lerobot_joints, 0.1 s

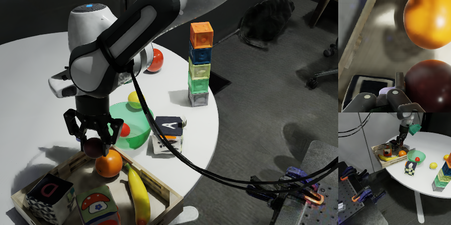R joints -14 37 18 -105 0 139 -103, 636 69 127, -4 19 -98, -97 -24 -1, 53. Camera 149 545 830, 38 -64 -66, -86 -51 0
{"j1.pos": -13.7, "j2.pos": 37.4, "j3.pos": 18.1, "j4.pos": -104.6, "j5.pos": 0.4, "j6.pos": 139.2, "j7.pos": -103.1, "grip.pos": 60}

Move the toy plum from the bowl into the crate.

{"j1.pos": -3.9, "j2.pos": 39.4, "j3.pos": 12.3, "j4.pos": -104.2, "j5.pos": -6.6, "j6.pos": 143.4, "j7.pos": -91.4, "grip.pos": 16}
